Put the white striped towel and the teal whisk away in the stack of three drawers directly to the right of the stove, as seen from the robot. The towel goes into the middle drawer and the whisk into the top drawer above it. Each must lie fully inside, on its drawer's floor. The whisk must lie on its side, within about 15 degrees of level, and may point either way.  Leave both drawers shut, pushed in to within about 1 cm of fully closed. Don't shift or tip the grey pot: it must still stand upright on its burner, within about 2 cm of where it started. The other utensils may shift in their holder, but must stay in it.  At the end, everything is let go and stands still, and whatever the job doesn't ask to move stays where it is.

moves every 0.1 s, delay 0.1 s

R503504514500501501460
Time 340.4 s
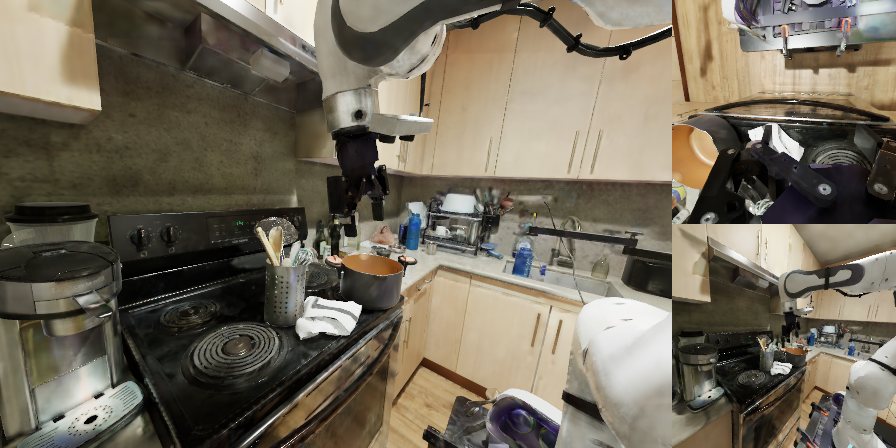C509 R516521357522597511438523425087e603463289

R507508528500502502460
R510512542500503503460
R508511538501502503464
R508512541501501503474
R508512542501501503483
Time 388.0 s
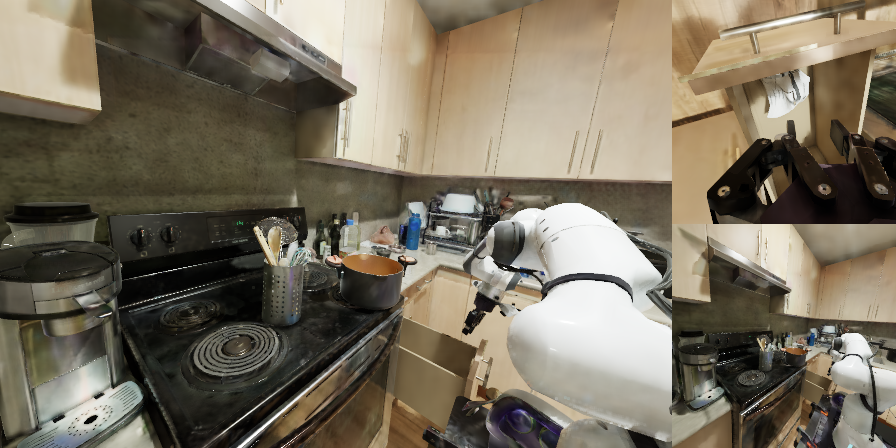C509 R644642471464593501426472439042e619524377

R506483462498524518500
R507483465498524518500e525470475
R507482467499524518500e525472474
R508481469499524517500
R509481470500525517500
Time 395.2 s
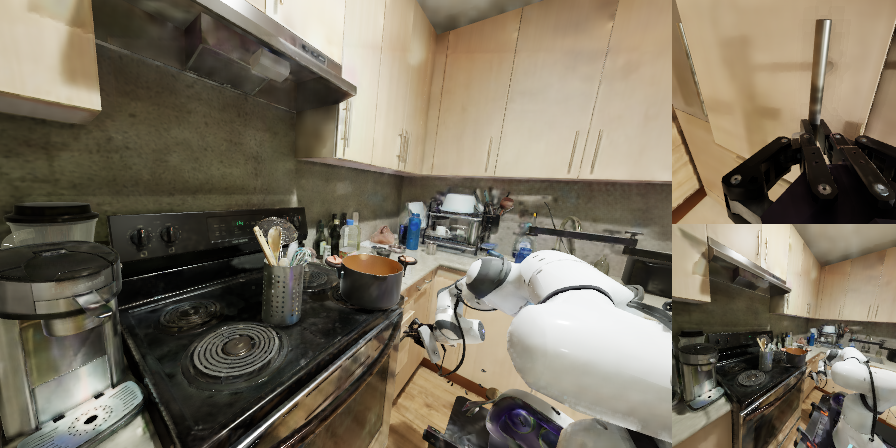C509 R592668506446553565458416535013e610555381

R473499518e474519502
R476499515
R478498513
R482498510
R483498509
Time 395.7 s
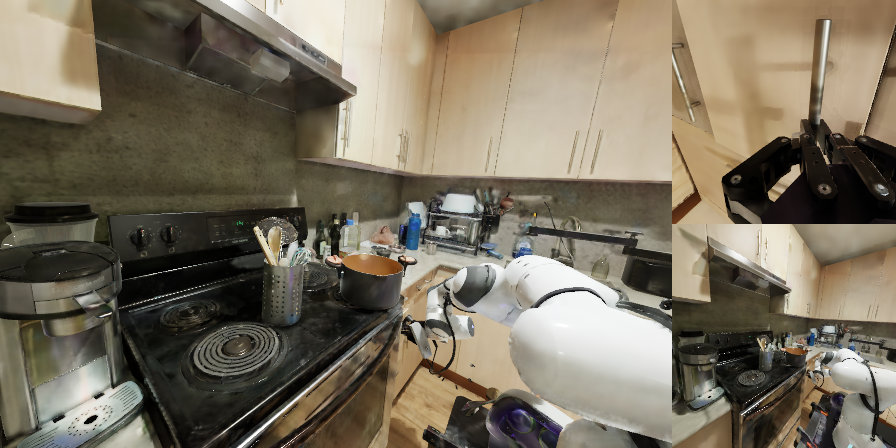C509 R587668511447554565458416535013e603560382

R484498509
R485498507
R485498507
R485498507
R486498506
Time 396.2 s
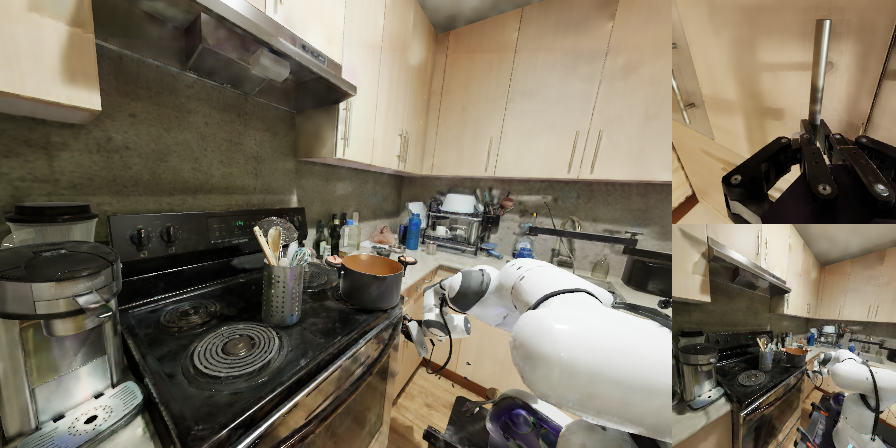C509 R584668513447554566458416535013e601562382

R488498505
R489498504
R490498503
R491498502
R491498502
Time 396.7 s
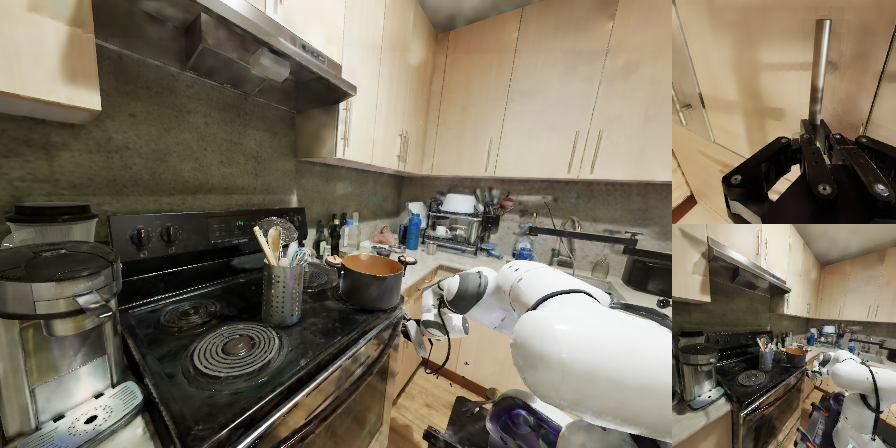C509 R583668514447553566459416535013e599564382

R491498502
R491499502
R491499502500498502529
R492498502500498502529
R492499501500498502529
R492497502501497501521
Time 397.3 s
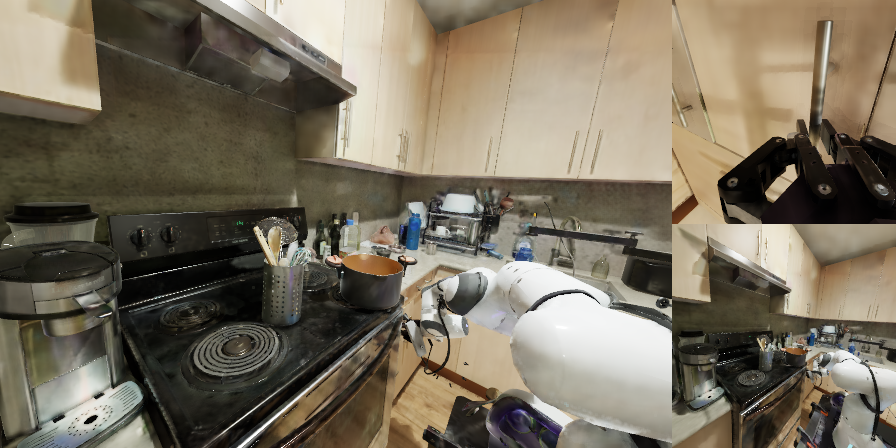C509 R583669514447553566459416535026e599564381

R493495503501497501512
R495494502
R498496501
hold
hold
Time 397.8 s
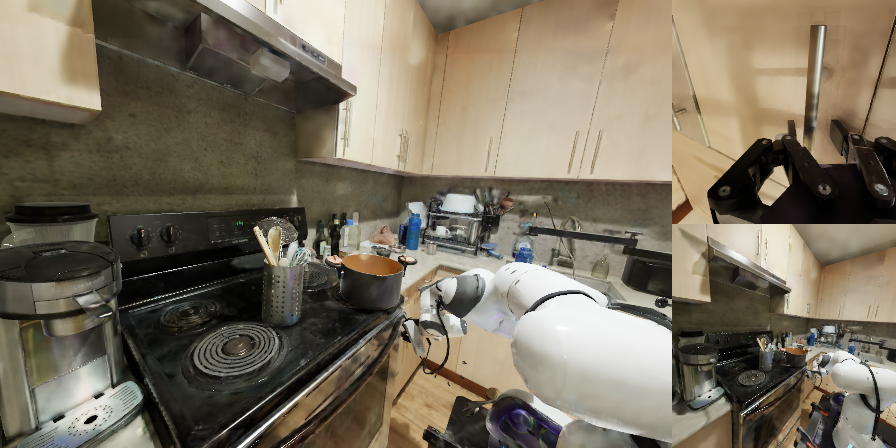C509 R581668515445552565459415534042e598565381

hold
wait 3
R509493489
R518486479
R519484478
R519470475
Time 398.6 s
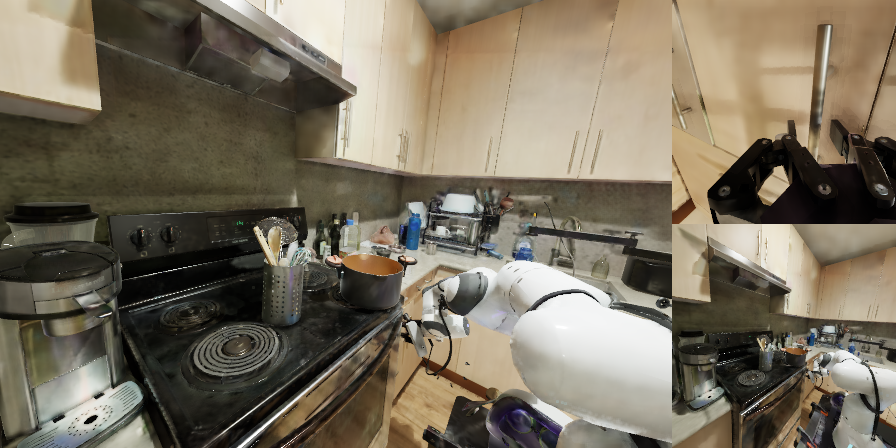C509 R584668513445553565459415534042e601563381

R516460473
R507447476
R500437479
R493429483
R489425486
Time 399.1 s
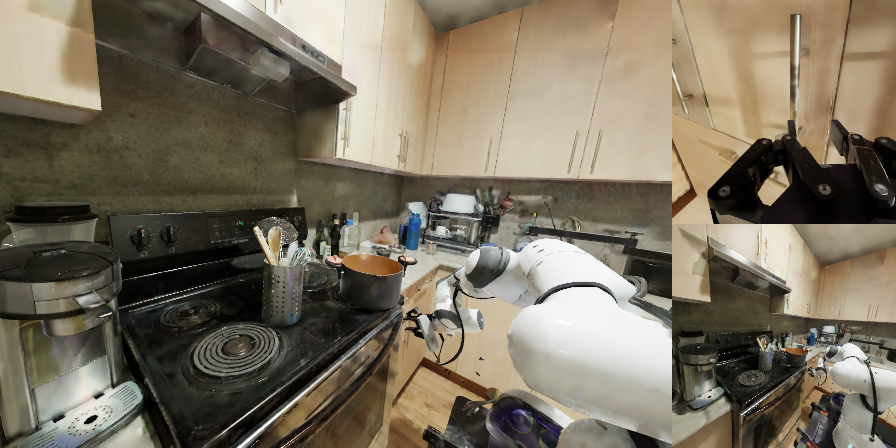C509 R592656509445551566460415534042e609546382

R487431488
R487439489
R485463494
R482484500497502499500
R482501503497502499500
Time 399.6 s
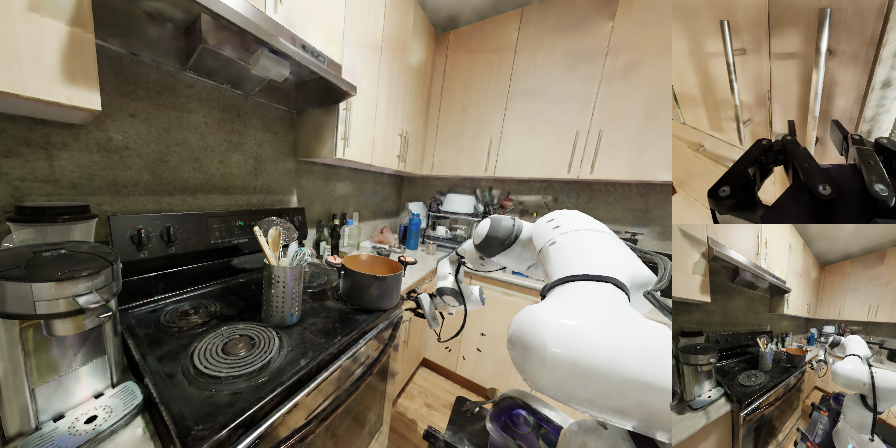C509 R588634511443550565460414531042e610528381

R482510506498502498500
R486511508499502498500
R490511510499502498500
R495509510500502498500
R497507510500502497500
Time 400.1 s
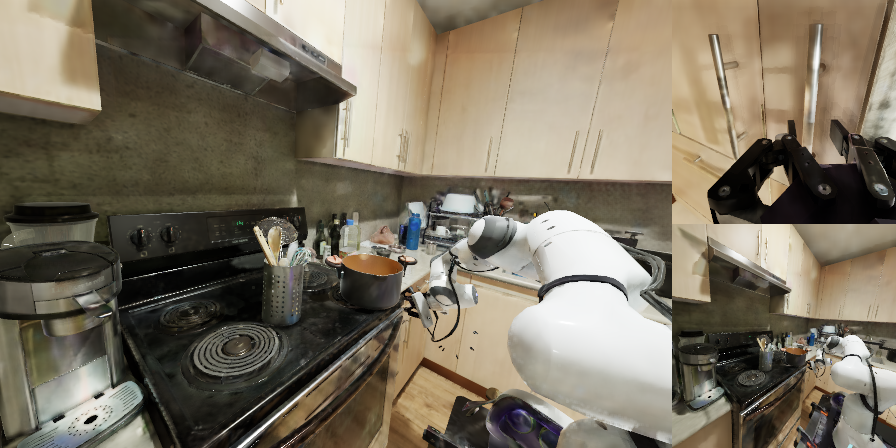C509 R582635512442551564461414533042e608529382

R498506509500502497500
R498506508499502497500
R498505507499502497460
R499504505499502497460
R500504504500502497460
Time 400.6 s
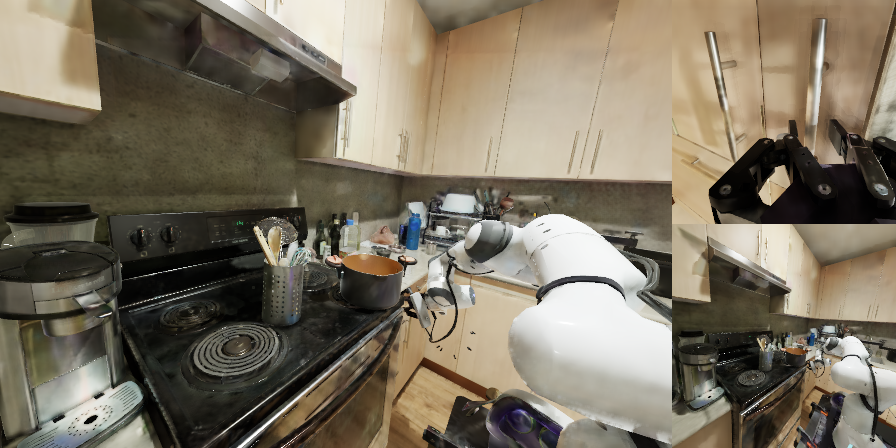C509 R581636513442551564461414533035e606532382

R500503504500502497470
R500503503500502497479
R499500503500501498487
R499500503500501498487
R499500503500501498487
R499500503
R499500503
R499500503
R499500503
R505499498
R511498493
R522498483
R534498474
R536498472
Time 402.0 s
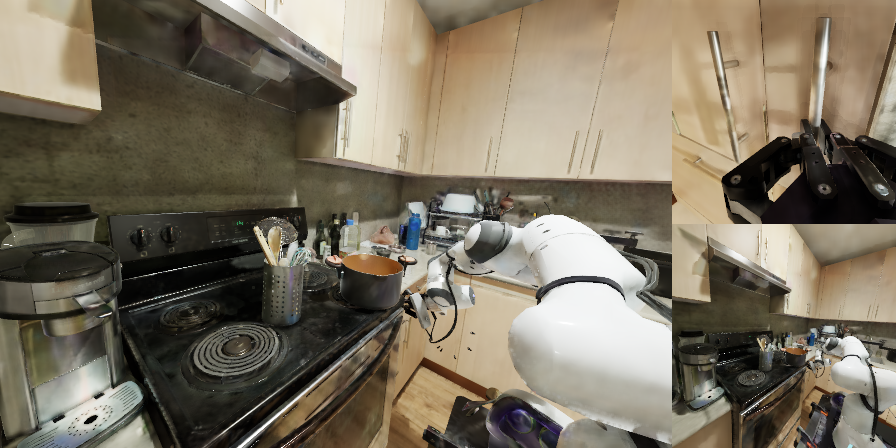C509 R582637513443551564461414533013e607531382

R544498465
R549498462500502498490
R553498459501502497490
R544498466501502497490
R545498466501503497490
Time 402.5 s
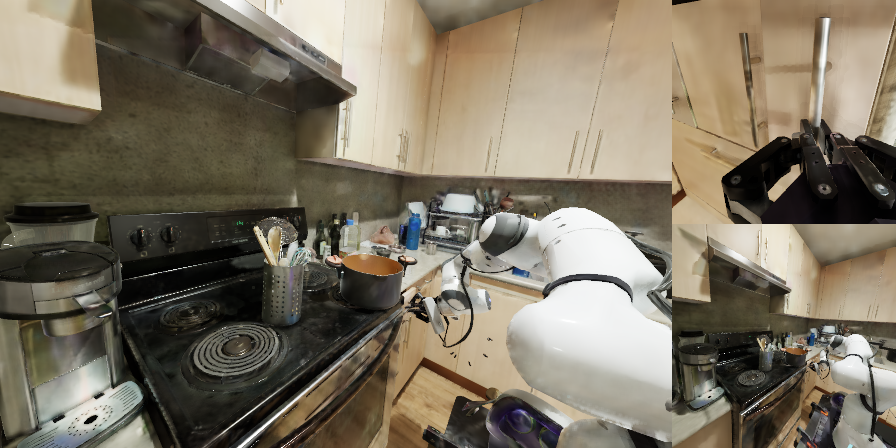C509 R592637504442551563461414533013e614526379

R546498465501503497490
R549498463501503497490
R541498469501503497490
R544498467501503497490
R546498466501503497490
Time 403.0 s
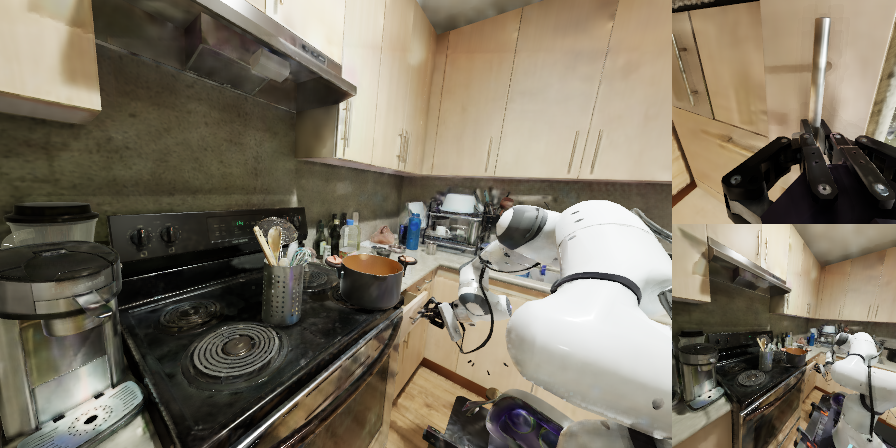C509 R604637495442551564461414533013e621521375

R549498463501502497490e514478484
R541498470500502497490e511481487
R543498468500503497490
R545498467501503496490
R549498464501503496490
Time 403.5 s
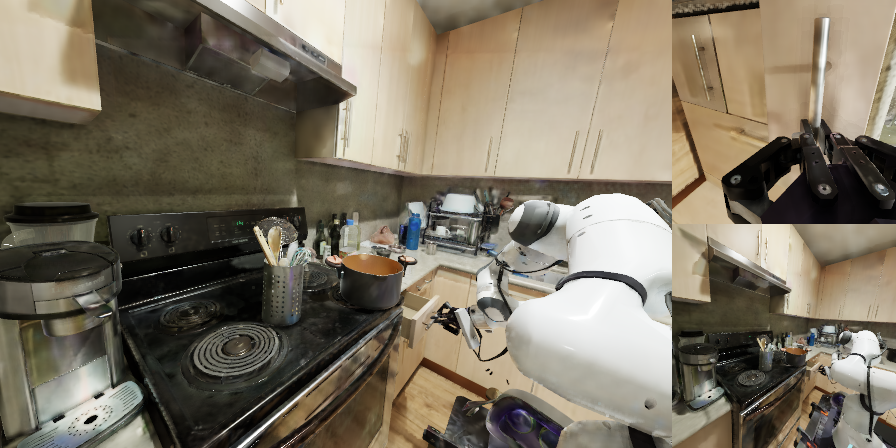C509 R614637486442551564461414533013e625517371

R541498470501502496490
R544498468501502496490
R545498467501502496490
R548498465501502496490
R540498472501502496490
